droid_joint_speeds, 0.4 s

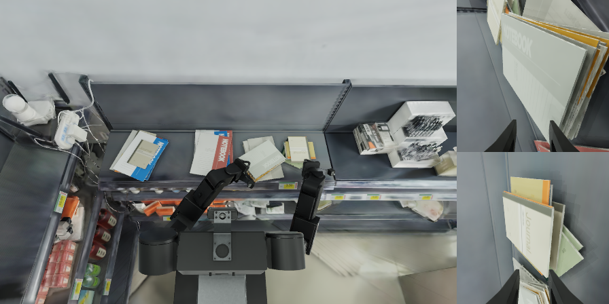R joints -17 22 -20 -113 -79 -77 40, 454 -409 87, 83 1 -56, -56 0 -83, 26. L joints 31 6 -37 109 -64 -79 -9, 432 -117 104, 59 -60 -54, -36 40 -84, 29. Camera -149 4 1238, 50 -3 -87, -1 -100 3

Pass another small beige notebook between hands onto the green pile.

[0.00, 0.00, 0.00, 0.00, 0.00, 0.00, 0.00, 0.74, -0.28, -0.38, 0.25, 0.42, 0.09, 0.49, -0.14, 0.70]
